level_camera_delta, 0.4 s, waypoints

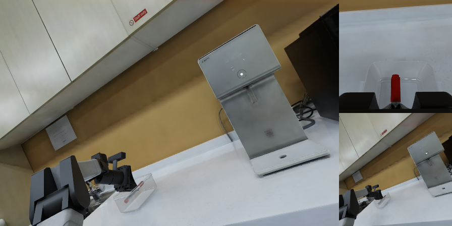R -284 215 772, 37 55 75, 89 2 -46, 13. Camera 267, 2 -4 100, 89 45 0

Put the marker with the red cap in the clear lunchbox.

R502522497496501501487
